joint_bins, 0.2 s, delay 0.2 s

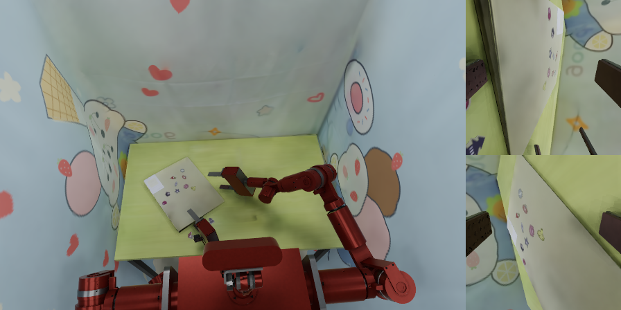R joints -162 -110 125 -80 -32 20 -101, 525 63 63, 38 76 -52, -23 -46 -85, 94. L joints 69 110 151 80 66 -105 16, 349 169 56, 78 54 -31, 27 14 95, 94. Camera -98 20 1218, 55 -3 -84, -7 -100 -1

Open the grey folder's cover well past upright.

128 128 128 128 128 128 128 255 131 128 125 128 131 133 128 255
